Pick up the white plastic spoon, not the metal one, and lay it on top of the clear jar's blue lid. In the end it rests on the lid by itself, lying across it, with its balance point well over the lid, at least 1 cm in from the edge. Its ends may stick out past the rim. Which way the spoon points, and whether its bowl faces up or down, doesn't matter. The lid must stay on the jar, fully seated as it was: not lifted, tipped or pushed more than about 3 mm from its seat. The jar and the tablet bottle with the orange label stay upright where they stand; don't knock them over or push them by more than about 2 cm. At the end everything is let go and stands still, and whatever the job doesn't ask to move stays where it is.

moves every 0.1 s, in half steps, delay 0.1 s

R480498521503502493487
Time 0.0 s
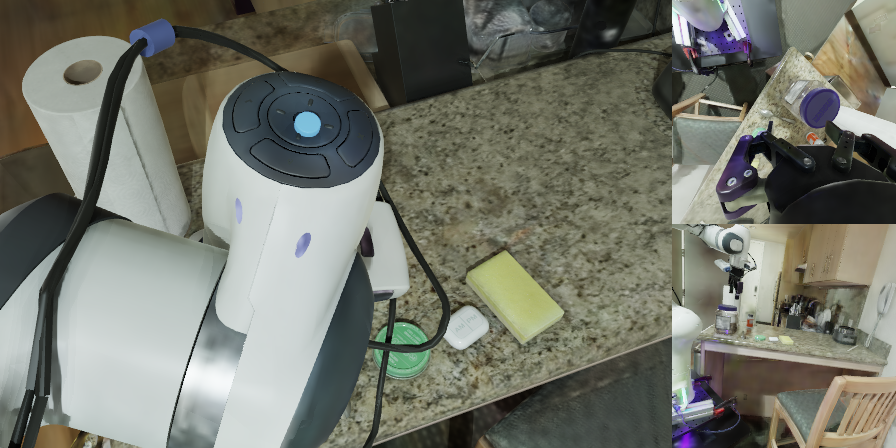C554 R481638317483597517420477555086e471581188

R459496543504504488487
R447496556506504484476
R453496555505504487486
R458494551505506487487
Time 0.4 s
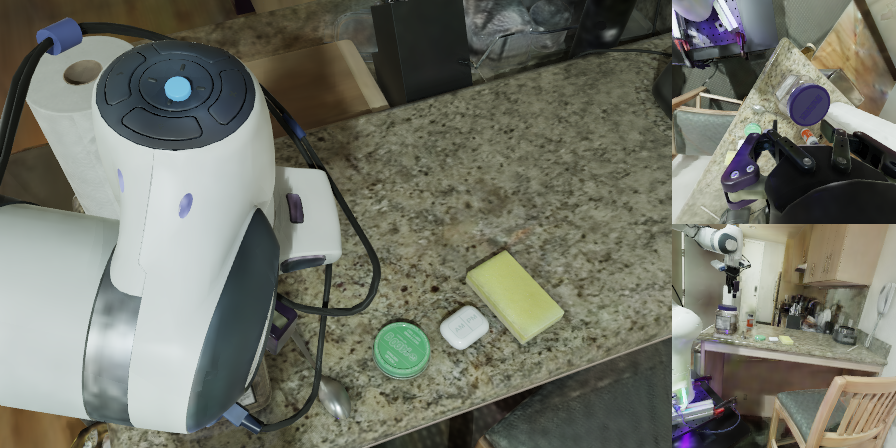C554 R472637325492597521419481556068e470580192

R472496534503504491500
R472498537502504489487
R469496543505504487487
R447496556506504484490
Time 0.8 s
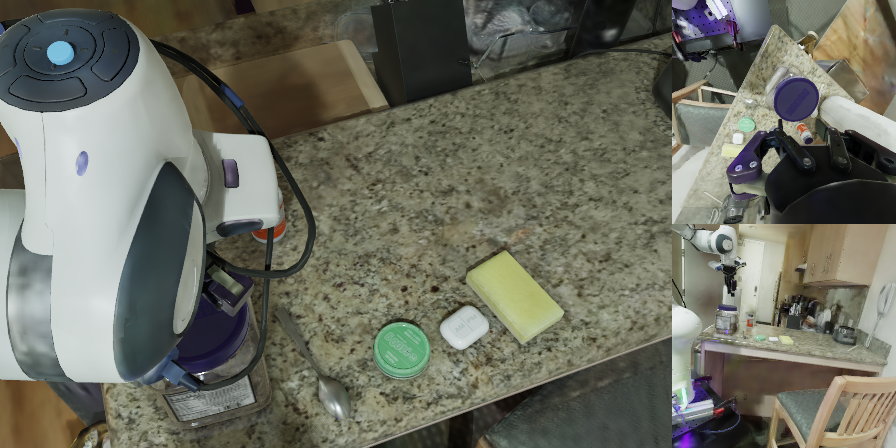C554 R465636333500597524419486558053e468578197

R467498537503504491500
R476502536503504491489
R468506544505504487489
R446510555506504484490
